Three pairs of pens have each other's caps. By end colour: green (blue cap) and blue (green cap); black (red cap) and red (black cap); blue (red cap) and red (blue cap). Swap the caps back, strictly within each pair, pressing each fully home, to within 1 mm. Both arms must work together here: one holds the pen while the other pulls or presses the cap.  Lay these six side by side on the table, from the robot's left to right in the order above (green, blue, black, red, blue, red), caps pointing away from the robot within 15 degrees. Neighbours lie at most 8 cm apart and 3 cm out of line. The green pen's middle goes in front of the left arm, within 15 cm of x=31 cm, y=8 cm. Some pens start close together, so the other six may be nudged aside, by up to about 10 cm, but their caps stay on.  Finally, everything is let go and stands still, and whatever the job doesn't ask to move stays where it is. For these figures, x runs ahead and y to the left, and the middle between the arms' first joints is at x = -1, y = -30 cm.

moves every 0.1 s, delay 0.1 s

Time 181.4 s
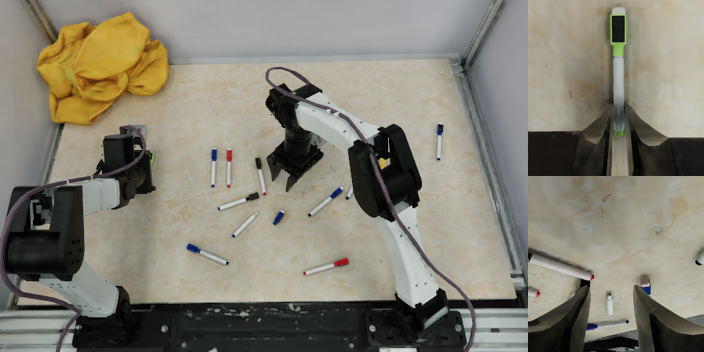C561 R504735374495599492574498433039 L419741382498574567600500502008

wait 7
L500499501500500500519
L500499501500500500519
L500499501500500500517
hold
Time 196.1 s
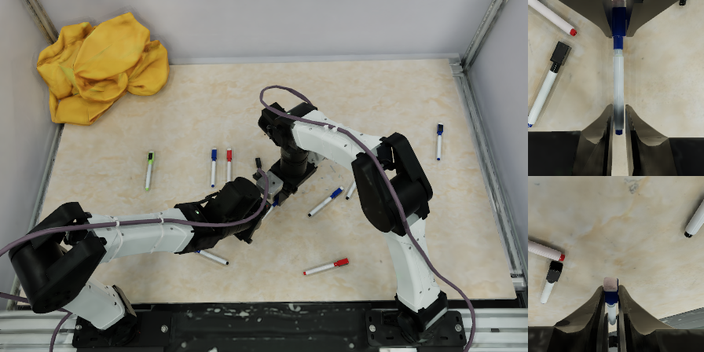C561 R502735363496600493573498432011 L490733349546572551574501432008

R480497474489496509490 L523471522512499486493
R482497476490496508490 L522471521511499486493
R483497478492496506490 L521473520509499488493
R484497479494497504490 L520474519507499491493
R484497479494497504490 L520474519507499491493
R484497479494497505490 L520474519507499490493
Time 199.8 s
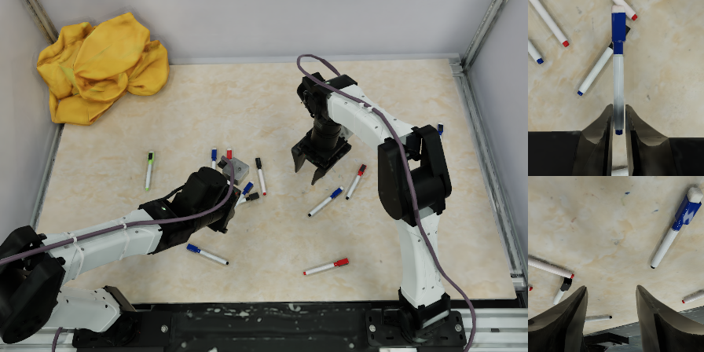C561 R522728377493600495575502433044 L472726355537570561585500448008

R572509521497482499495 L428502542496474503493
R569515522497481499495 L430502544496474502493
R559527517495482498500 L433506546497475502493
R551536511493483497500 L435510547497476501493
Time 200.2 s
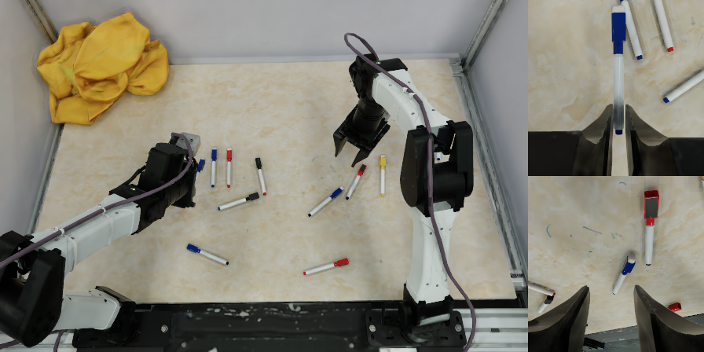C561 R542725386493600498580505440040 L451726367518572567597500474008

R530532502492487497500 L447514540499481501493
R514523498494490498500 L459513537501485500493
R503515497495493498500 L479508528504492500493
R501512497496495498500 L491505522505496500493
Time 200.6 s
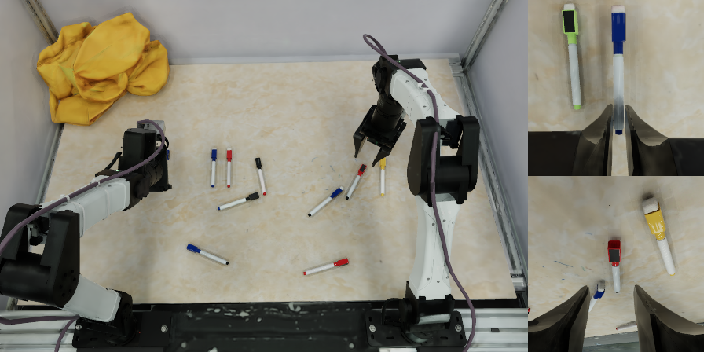C561 R555731389493600495585503448039 L430733379499576565600501500008

R500512497496496498500 L499505517506499499493
R500513496495497498500 L499508514505499500493
R500512496495498498500 L498516508
R499510496496499498500 L497522501
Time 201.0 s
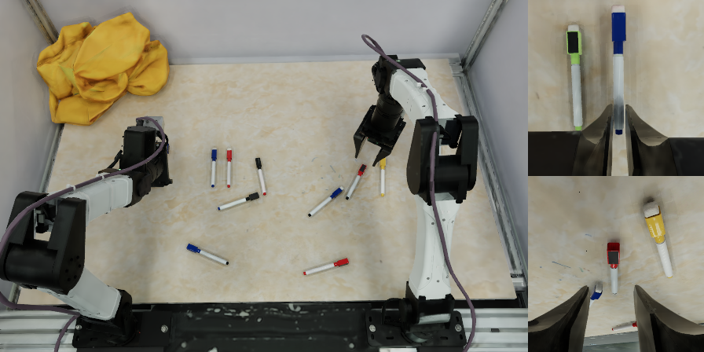C561 R556733389494600493587502450039 L430734384500572570600500501008

R499505497 L496523494497499501493
R499500498 L495520492496499501493
R499498499 L495513494496499501493
L496511494497499501493
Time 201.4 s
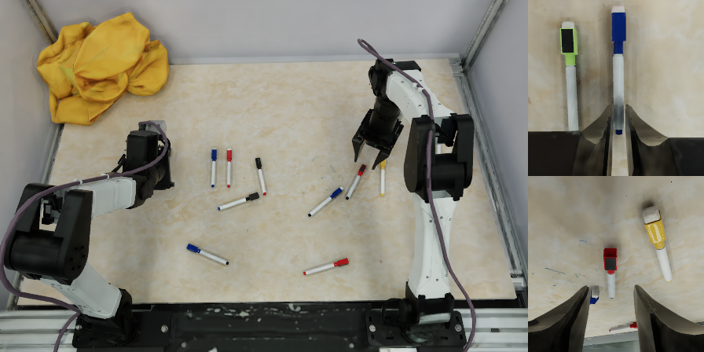C561 R555735388495599490587499451039 L430739384499572569600500501008

L496510494497499501493
L496510494497499501493
L495511494497499501493
L495511493497499501493
L496510494497499501493
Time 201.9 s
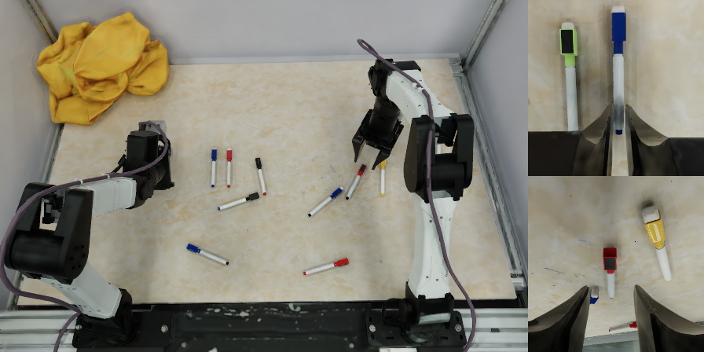C561 R555735388495599490587499451039 L430739384499572569600500501008

L497506496
L498501499
hold
hold
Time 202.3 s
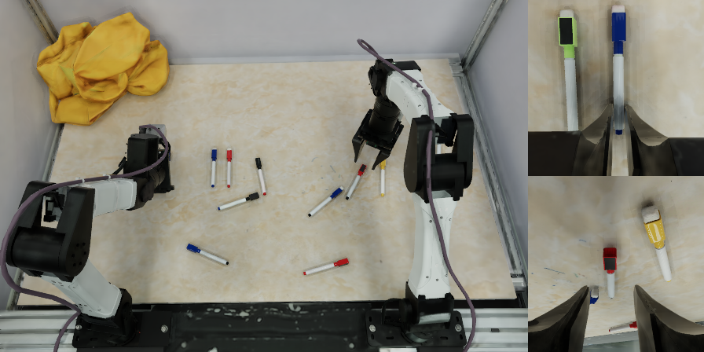C561 R555735388495599490587499451039 L430741383499574568600500501008

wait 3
L499500500499500501519
L499500500499500501519
L499500500499500500517
hold
hold
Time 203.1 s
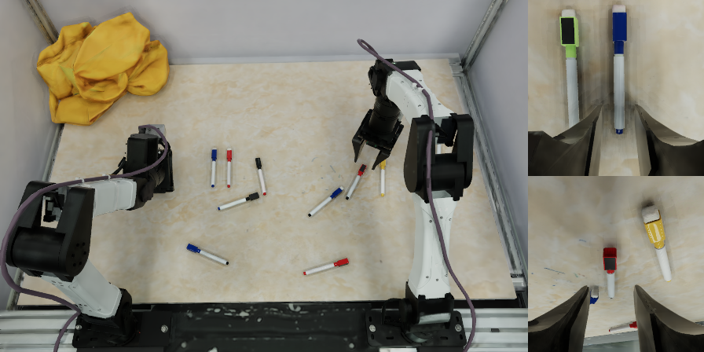C561 R555735388495599490587499451039 L429741383498574568600500502026

hold
hold
R499506500 L501489502
R499512501 L501480502
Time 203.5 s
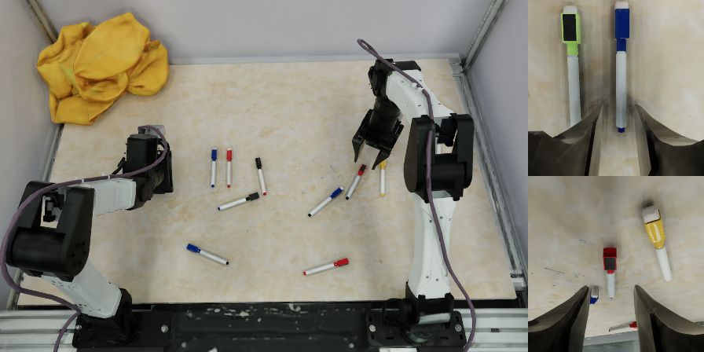C561 R555735388495599490587499451039 L429742382498574567600501502026

R498520501 L501471502
R498524503 L502461503
R498525505 L514461495504506500506
R498523506 L526466483503511500506
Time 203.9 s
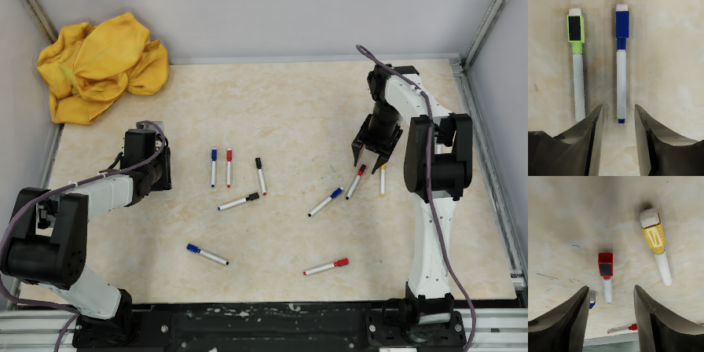C561 R555738387496599488587498451039 L429736382498575566600501502026

R498519506 L543474465501518500511
R498516505 L556480452500524500507
R498514503 L561492440498527500511
R499514502 L560500436497528501507
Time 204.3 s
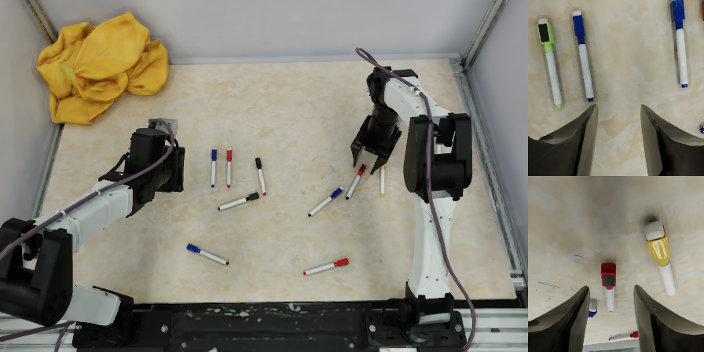C561 R555740388495599491587499451039 L441726374510572569599501485038

R499514501 L560506436496528501511
R499513501 L560508437497528501507
R499513500 L558510438498527501511
R499512499 L556512440498525501507
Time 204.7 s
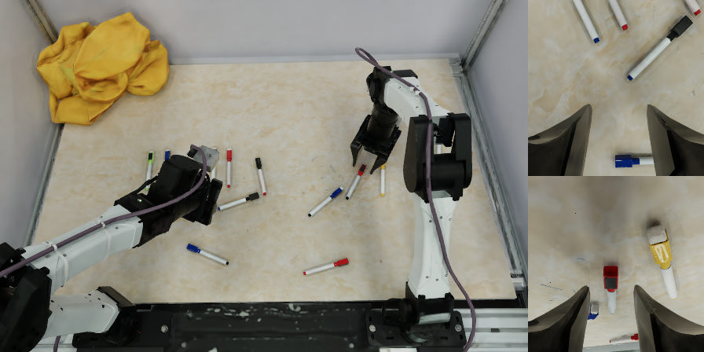C561 R555741388495600492587500451039 L462725355531573561589501454050

R499509498 L547512449499521500509
R500504499 L540512457499517500505
L523511475499509500500
L512508488
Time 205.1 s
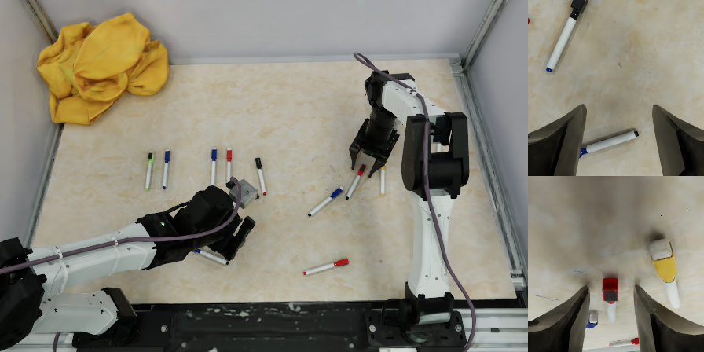C561 R555744388496599490587499451039 L477728339544575550574502432060

L504503498
L502500501501498497500
L502501500501498497500
L502501500501498497500
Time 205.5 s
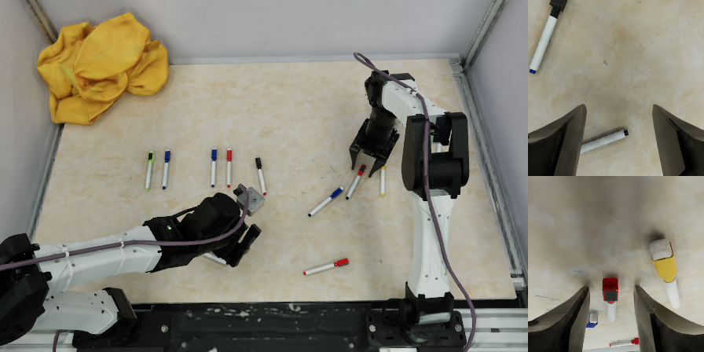C561 R555744388496599490587499451039 L479729337545575548572502430060

hold
hold
L502498500
hold
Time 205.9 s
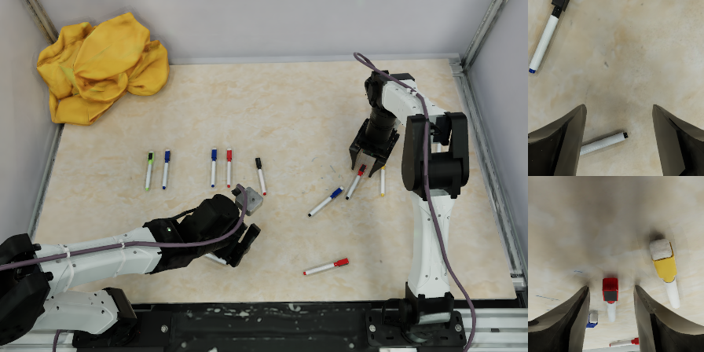C561 R555744388496599490587499451039 L479729338545574550573501432060

hold
hold
hold
R500499501501499500461
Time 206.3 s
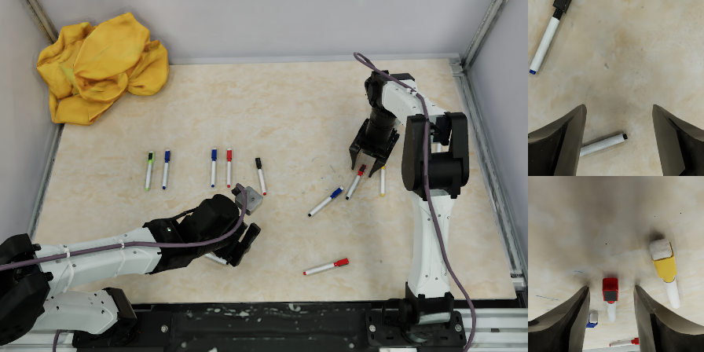C561 R555744388496599490587499451039 L479729338545574550574501433060

R500499501501499500461
R500499501501499500475
R500499501500499500489
R500499500500499500489
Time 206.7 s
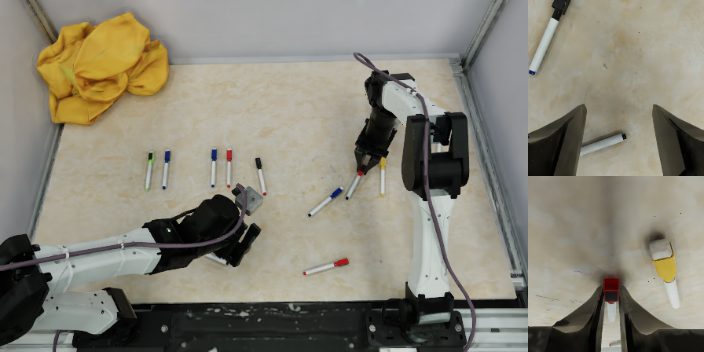C561 R555744388496599490587499451012 L479729338546573550574500432060

R500499500500499500489
R500490501
R500481501
R500471501
R500465499
R484465488499501500490
R469466478499503500490
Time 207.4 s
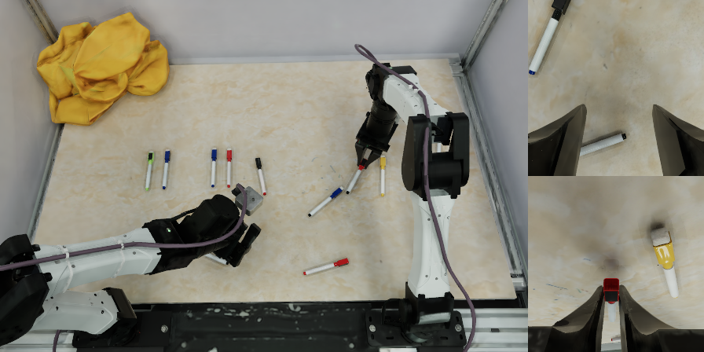C561 R555739390495599491587500451012 L479729338546573550574500432060

R446468465499507500490
R431471457499510500490
R424479452499514500490
R422488454499516500490
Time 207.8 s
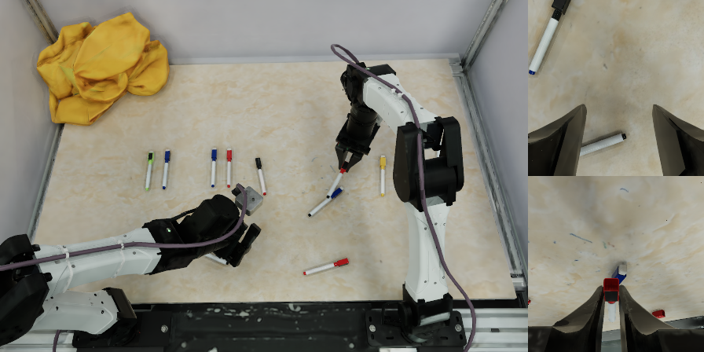C561 R539731382496600491587499451012 L479729338546573550574500432060

R424500457499518501490
R425507461500520501490
R435513468500519501490
R443515474501518501490
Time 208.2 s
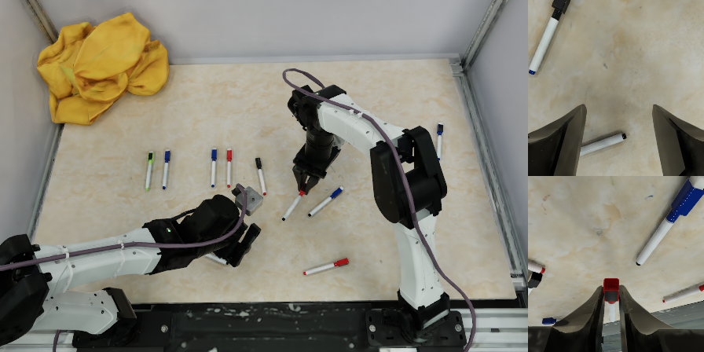C561 R517731368497599489583497445012 L479729337546574550574500432060

R465510487502515502490 L504502505
R484508496501512501490 L508504509
R498505500500509500490 L516506516
R502503502499507500490 L524505523
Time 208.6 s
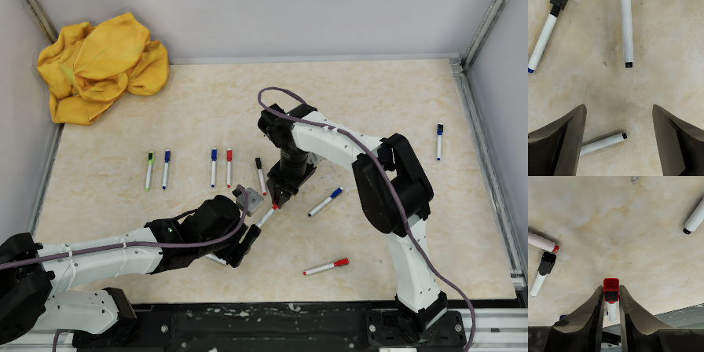C561 R502734361495599491578499437012 L479730337545575549574501432060

R504503501499505500490 L532499530502501497500
R504503500499504499490 L538492535504501494500
R505503499499503499490 L536490534505501493500
R504501499 L533491530504501493500
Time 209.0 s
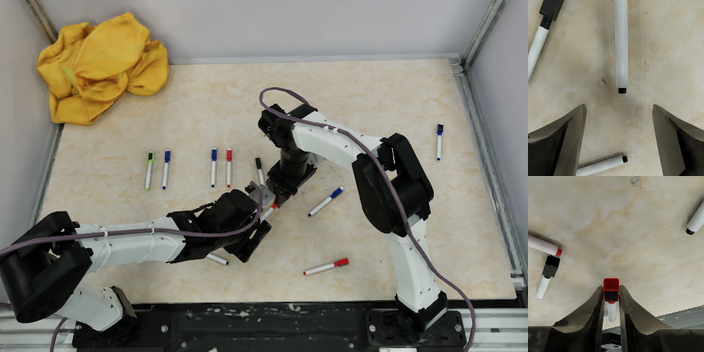C561 R502735361494599492575499433012 L484736342541578547574503433060

R502500499 L525490522504502494478
L519489517503501494478
L515487514503502494484
L514488512503501495500
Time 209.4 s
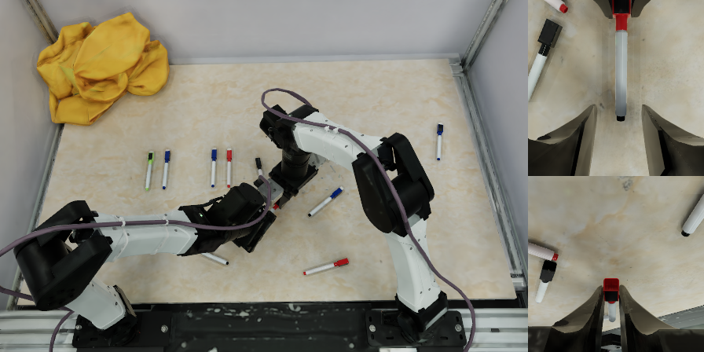C561 R502735361495599491574498432012 L488737345541577548574502433039

L513488512503501495500
L513488512503501495500
L512489511503501495500
L508494507502501497500
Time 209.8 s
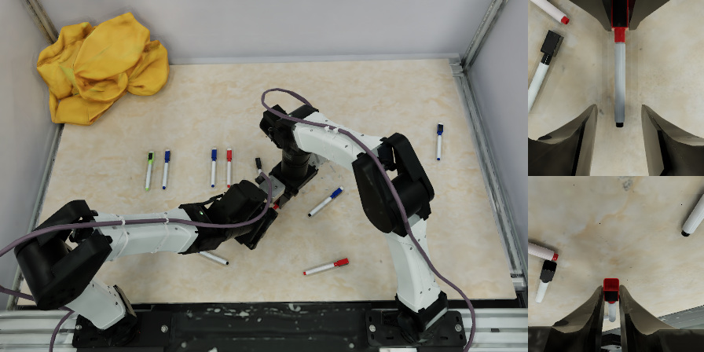C561 R502735361495599491574498432012 L490735347544575549574501432039

L503499502
hold
hold
hold
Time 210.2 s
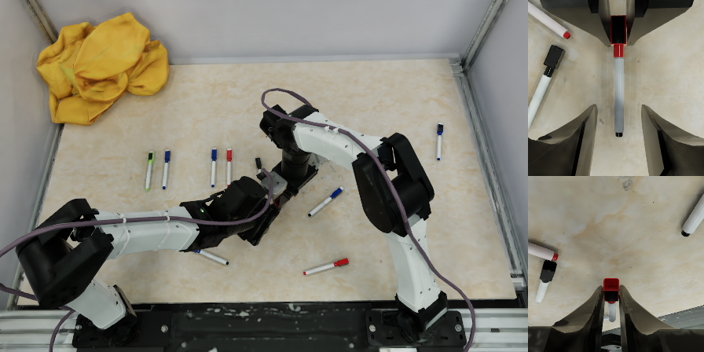C561 R502735361495599491574498432012 L491734349546574550573501432039

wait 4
L499500500499500501462
L499500500499500501462
L499500500500500501476
L499501499500500500493
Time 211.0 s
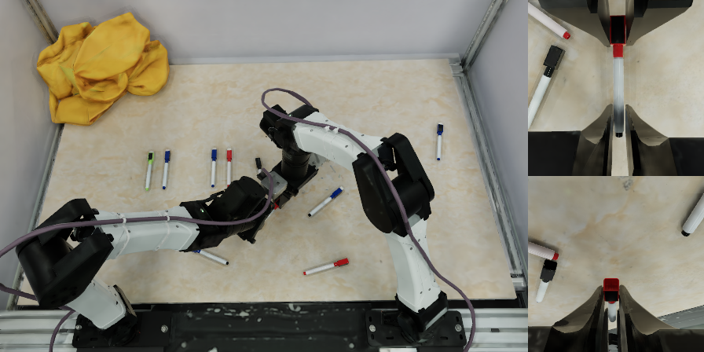C561 R502735361495599491573498432012 L491734349546574550573501432008

L499501500500500500493
L499501500500500500493
R504499506502500499490 L496502497498500503493
R509498512503501498490 L493503495496500505493
R513497517505503497490 L491505492494500507493
R517497522506504496490 L488507490493499508493
R519498526507506495490 L486510488492498509493
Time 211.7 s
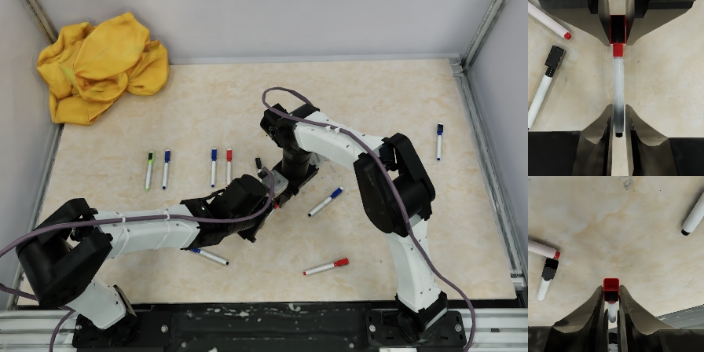C561 R503734362494599492573499432012 L492733349545575549573501432008

R521500528507507494490 L483513485491497510493
R522501529508506493490 L480516483490498511493
R523501531509505492490 L478518482490499512493
R516501523507500494490 L482515485492501510493
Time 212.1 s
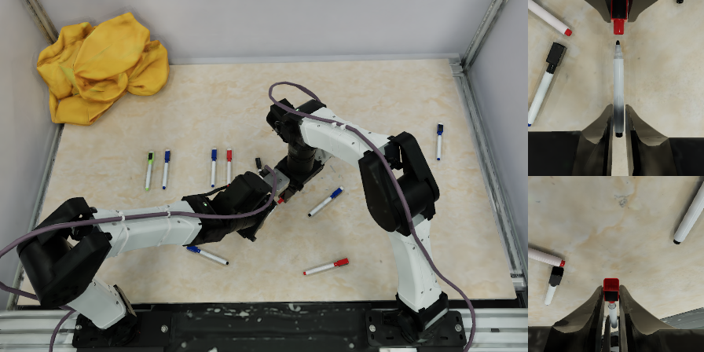C561 R507734365496600495570499429012 L490733348541578546573502432008

R506501514505495496490 L490509490495504505493
R503502508503493497490 L495505493497505503493
R502503507502493498490 L497503496498506502493
R502504506502496498490 L497503496499504501493
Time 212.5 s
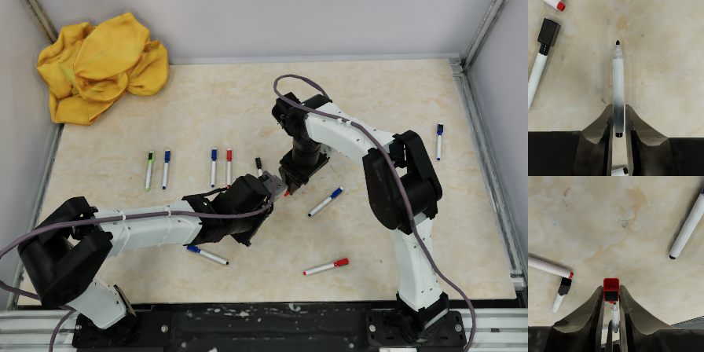C561 R509733369498600498571500430012 L487735345538582542571503430008

R502504505501498497490 L497502497499501501493
R498508512498499499490 L502499494501499498493
R495510520496498501490 L507496491503498495493
R493518522493498502490 L515497488506496491493
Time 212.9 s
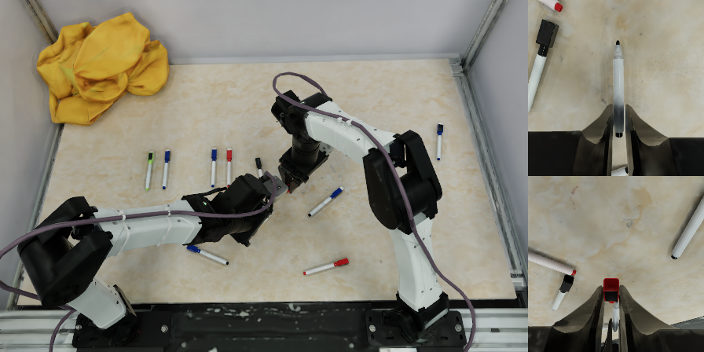C561 R509732370498600499572501431012 L487735345539583541570503429008

R497529516489498502490 L520498486509495487493
R501536503488498500490 L517504490509494488493
R502535496490498500490 L513507498508494489493
R501529493493499500490 L507509504506494492493
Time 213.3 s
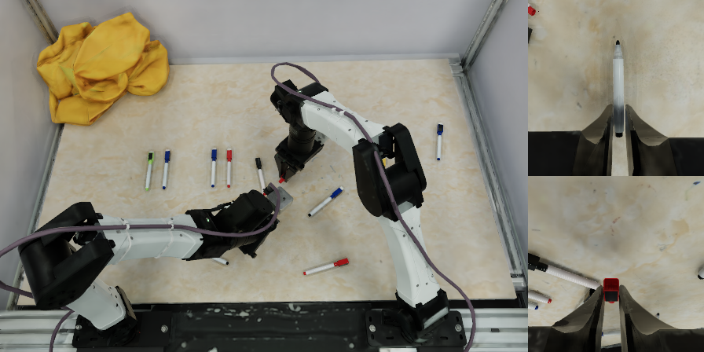C561 R506736379494600497573502432012 L492737341545577545570501428008

R501526494495499500490 L502513504504494495493
R502525494495500499490 L497516499501496499493
R503524494495500499490 L494514496500496501493
R503522494495500498490 L494509496500497500493
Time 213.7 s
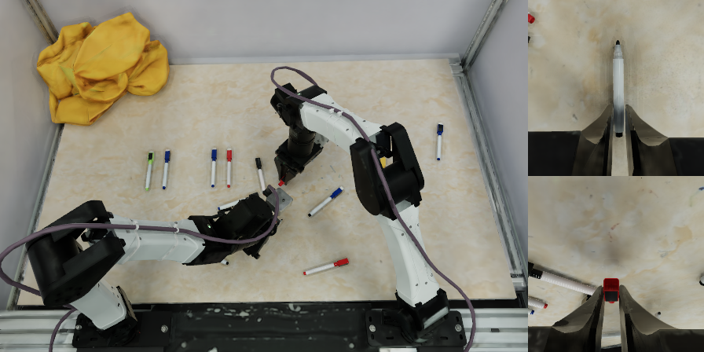C561 R506738378494600496573502432012 L494739342547574549572501430008

R503522494495500498490 L495507496
R504521493494500498490 L494507496
R503521493494500498490 L495507497
R503519493495500498490 L495507497
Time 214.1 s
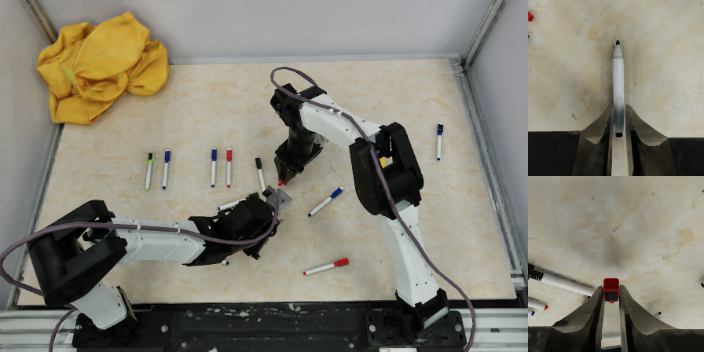C561 R506739378494600496574502432012 L494740342547574549572501431008

R503513495496500499490 L495507497
R502504498 L495506497
R500498502 L498503498
R500498502
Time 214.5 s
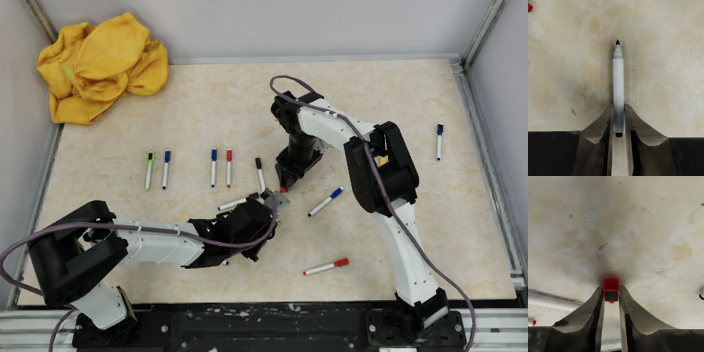C561 R507744376495599491573497432012 L492741341546574549573501431008

R500498501
R499498501
R499498501
hold
